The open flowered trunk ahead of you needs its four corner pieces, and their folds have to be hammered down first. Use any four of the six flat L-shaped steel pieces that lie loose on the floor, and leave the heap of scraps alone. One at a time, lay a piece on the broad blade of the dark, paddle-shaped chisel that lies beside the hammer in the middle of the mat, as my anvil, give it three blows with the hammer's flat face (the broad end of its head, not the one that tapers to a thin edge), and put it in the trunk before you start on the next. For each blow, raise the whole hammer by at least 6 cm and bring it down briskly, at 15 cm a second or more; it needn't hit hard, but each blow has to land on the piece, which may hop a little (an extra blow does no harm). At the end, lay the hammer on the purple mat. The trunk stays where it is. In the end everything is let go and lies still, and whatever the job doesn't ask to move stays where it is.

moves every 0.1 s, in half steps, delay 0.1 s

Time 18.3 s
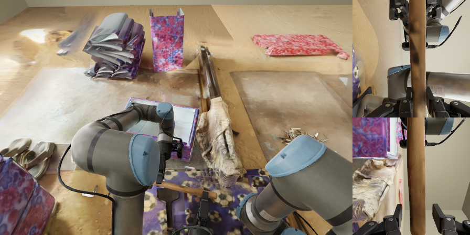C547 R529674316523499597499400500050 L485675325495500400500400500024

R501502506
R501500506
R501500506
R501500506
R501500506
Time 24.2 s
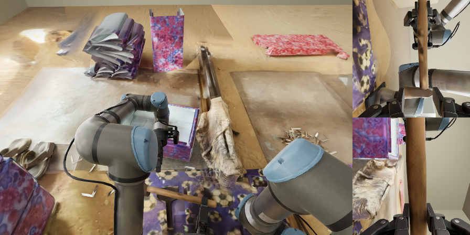C547 R529674312522499598499400500028 L479679346504516401498401484048

L440518575536480498500
L483504520510494499500
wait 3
L496502500502500500500
L483510504506496501500
L462522511514492502500
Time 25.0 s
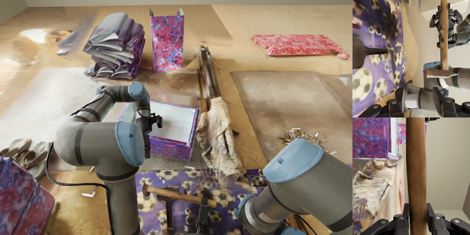C547 R529674312522499598499400500028 L469683359516538409500408461048

L441534517520486500500
L425544521528484503500
L409552521534480504500
L392556523537478507500
L378558521541474509500
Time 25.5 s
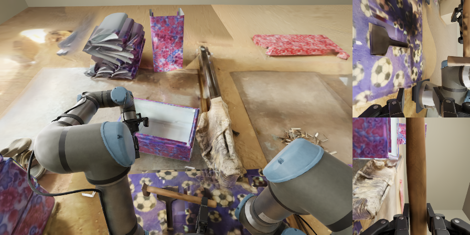C547 R529674312522499598499400500028 L453693364526556421508418444048

L369558518543472513500
L362556511544470518500
L354554504544470520500
L353548496543468524500
L352542488541468527500
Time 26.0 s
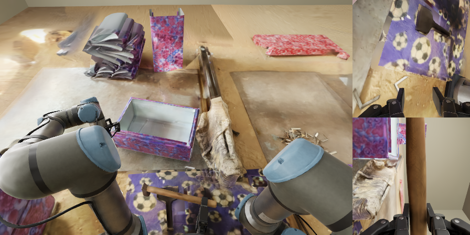C547 R529674312522499598499400500028 L422706367532582452532443424048

L356532478539468529500
L361526469535470530500
L372518462533472530500
L386514458527474530500
L401508455523476529500
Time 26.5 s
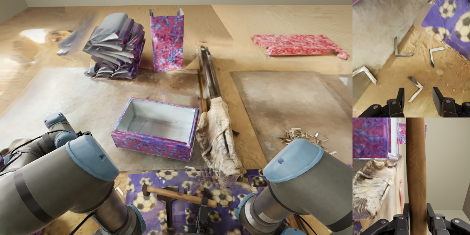C547 R529674312522499598499400500028 L387713360516598488563481424048

L415504457519478527500
L432502461515482522500
L451500470510488515500
L472500480505492509500
L487498492
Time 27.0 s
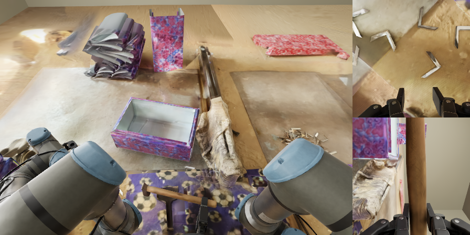C547 R529674312522499598499400500028 L373714352501600500573499432048

L496500498
hold
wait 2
R511510505500508500490
R544538516501528504490
R590578523503556510490
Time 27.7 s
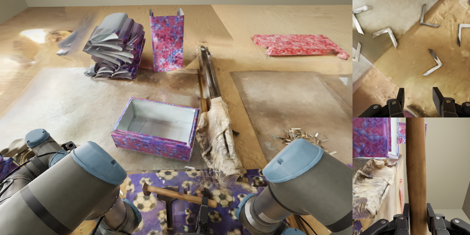C547 R531677312528499596500400500028 L372714351501600500574499433048

R630610520506580515490
R650628507510594515490
R649632488512598514490
R632624472513590510490
R603602464511574507490
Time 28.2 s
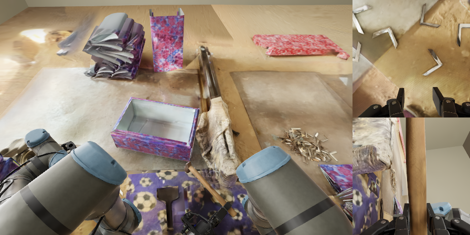C547 R559701313579500561507401490028 L372714351501600500574499433048

R564566472507548505490
R528528485504522502490
R506506497
hold
hold
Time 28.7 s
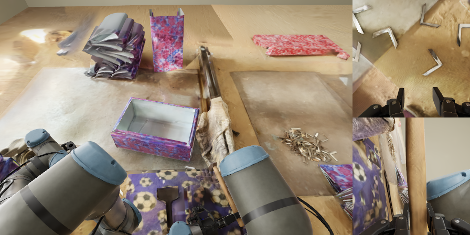C547 R570712309593500536506401484028 L372714351501600500574499433048

hold
L504508500500498500500
L512528501500488500500
L526556503500476500500
L540580501500464500500
L553594496500456500500
L560596491500452500500
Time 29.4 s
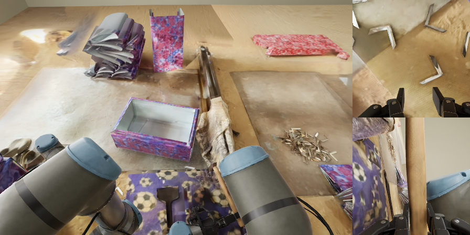C547 R570712309593500536506401484028 L377724351500600500584500446048

L562590488500452500500
L559576483500458500500
L550560484500466500500
L534536488498480500500
L517516496498490500500
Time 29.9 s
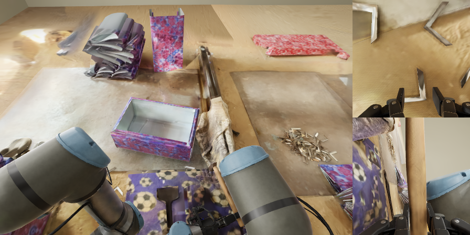C547 R570712309593500536506401484028 L390742348500600500597500477048

L504504499
hold
hold
hold
L502506500500500498482
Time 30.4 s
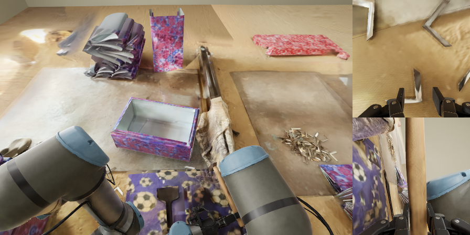C547 R570712309593500536506401484028 L391743348500600500598500480048

L500510498500498498482
L500514498500498500484
L500512498
L500510500500498500500
L502508500
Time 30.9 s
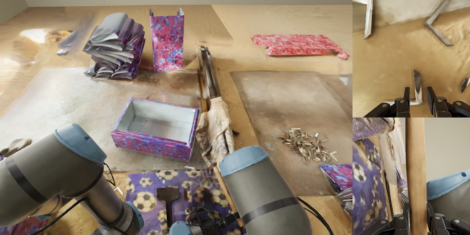C547 R570712309593500536506401484028 L391745348500600500598500481030

L502510500
L500508498500498500500
L500508498
L500506500500496500500
L500506500
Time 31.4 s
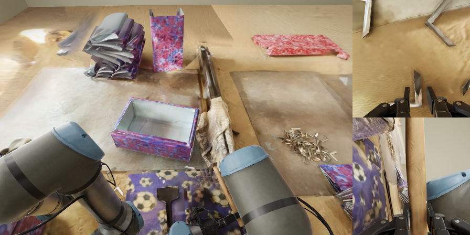C547 R570712309593500536506401484028 L391747347500600500598500482030

L500504500
L500504500
L500506500
L500506500
L500506500
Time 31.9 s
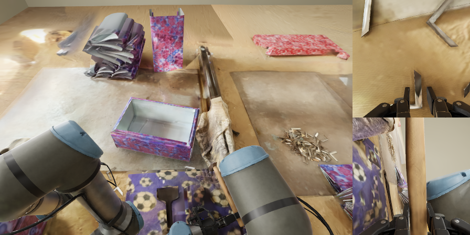C547 R570712309593500536506401484028 L391748348500600500599500484030

L500506500
L500506500
L500506500
L500506500
L500506500
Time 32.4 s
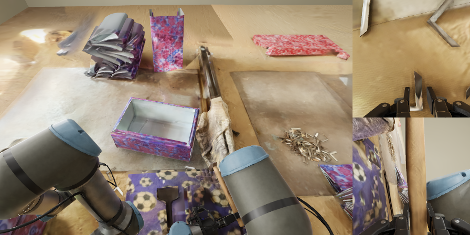C547 R570712309593500536506401484028 L391749348500600500599500484030

L502502500
L502500498
L500500500
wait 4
L500500500500500500470
L500500500500500500470
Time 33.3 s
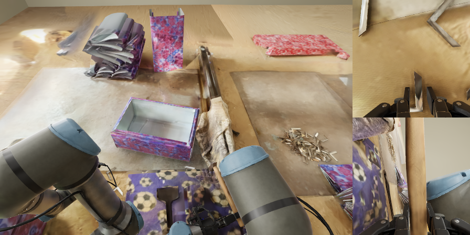C547 R570712309593500536506401484028 L391750348500600500599500484028

L500500500500500500472
L500500500500500500489
L500500500500500500490
L500500500500500500490
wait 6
L500488500
L500476500
L500466500
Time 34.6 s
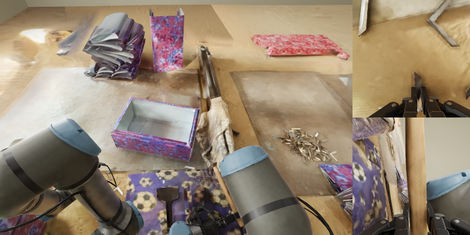C547 R570712309593500536506401484028 L391749347500600500599500484011

L500468500
L500468500
L498468502
L498478502
L498490502
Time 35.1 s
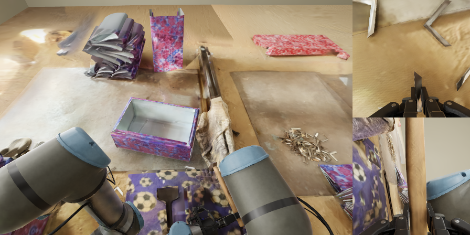C547 R570712309593500536506401484028 L391742347500600500599500484011

hold
hold
L513496506500502500490
L546484518498508498490
L597468532496516498490
L639452535494522497490
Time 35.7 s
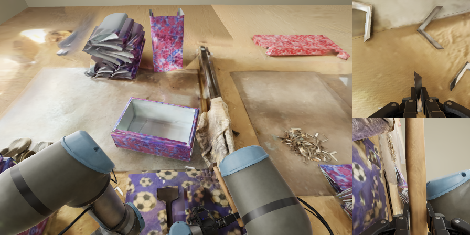C547 R570712309593500536506401484028 L396739349501600499598499480011

L666442527492526497490
L672438507492526499490
L662440492492524499490
L633450480494520501490
L587466483496514500490
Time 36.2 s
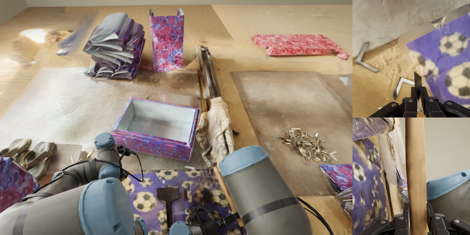C547 R570712309593500536506401484028 L432727352502600493592496462011

L539484491498506500490
L508496497
hold
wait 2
L512504501500502500490
L543510507498506500490
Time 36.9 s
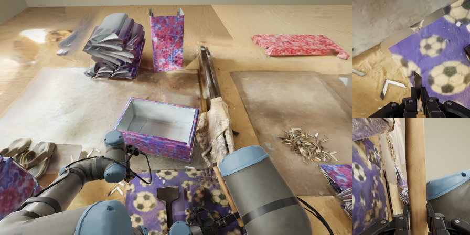C547 R570712309593500536506401484028 L440723351501600491591495458011

L589520513496512500490
L631530514494518501490
L663542504494522501490
L679550486494522503490
L679554468494522503490
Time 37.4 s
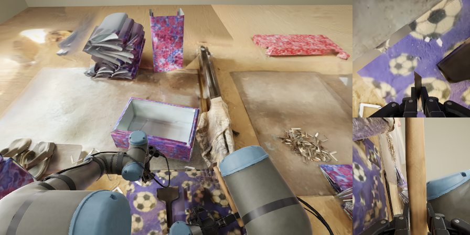C547 R570712309593500536506401484028 L466730352500599487585494448011

L663552456494520503490
L631544454496516503490
L583530464498510502490
L536514482
L510504497
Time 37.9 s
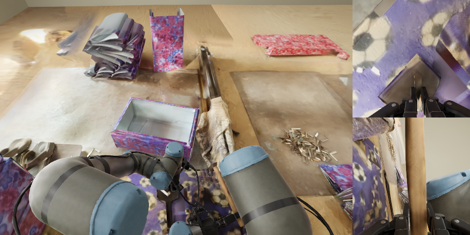C547 R570712309593500536506401484028 L496739343495599484578494438011

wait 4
L500504500
L500508498
L498510498
L499510496
L498508498
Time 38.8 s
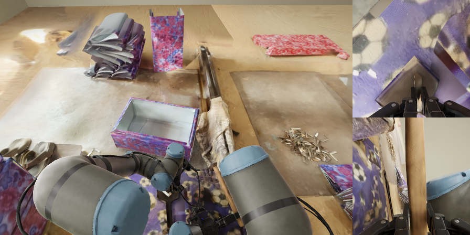C547 R570712309593500536506401484028 L496741343496599484578493438011

L498508498
L498508498
L499508496498502502490
L498504498
L498504498
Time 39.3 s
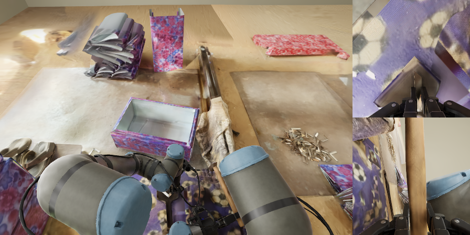C547 R570712309593500536506401484028 L496742343495599484578493437011

L498504500
L498506498
L498506498
L498506498
L498508498
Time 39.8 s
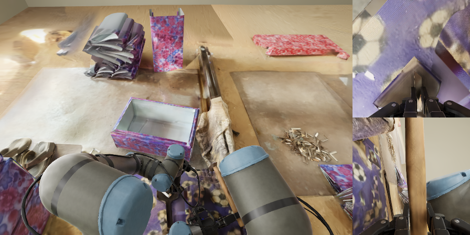C547 R570712309593500536506401484028 L496743343495598483577493437011

L498508498
L499508496
L498504498
hold
hold
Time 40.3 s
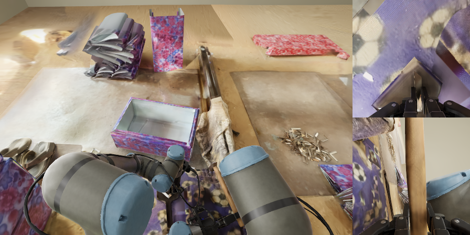C547 R570712309593500536506401484028 L496744343495598483577493437011

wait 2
L498500498500500500520
L498500498500500500520
L500498500500500500520
L502498502500500498508
L501486504
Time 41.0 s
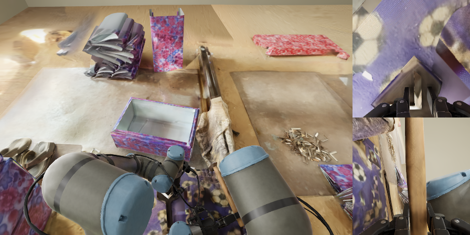C547 R570712309593500536506401484028 L496745342495598483577493437031

L501476504
L501468504
L503468506
L503468508
L501468506
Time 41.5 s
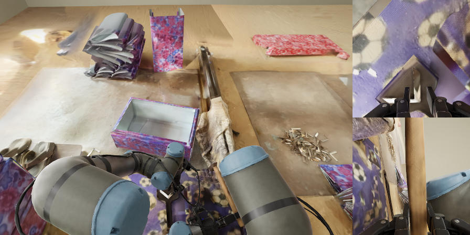C547 R570712309593500536506401484028 L496739343495598483577493437030

L501480504
L502492502
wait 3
L490492501502500500500
L458476499504500499500
L416454492509500495500
